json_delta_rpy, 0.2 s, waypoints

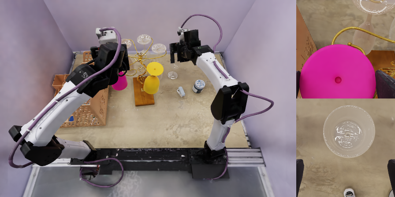R 513 -173 211, 73 14 -66, 19 -98 0, 87. L 336 153 380, 92 13 -36, 15 -99 0, 76. Camera -112 11 859, 48 -1 -88, 0 -100 0

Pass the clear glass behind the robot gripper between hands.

{"right": {"position": {"x": 10.6, "y": 1.0, "z": 2.5}, "rotation": {"roll": 0.5, "pitch": -1.6, "yaw": -0.9}}, "left": {"position": {"x": -0.9, "y": 4.8, "z": 1.8}, "rotation": {"roll": 0.4, "pitch": -0.4, "yaw": 1.3}, "grip": 0.68}}
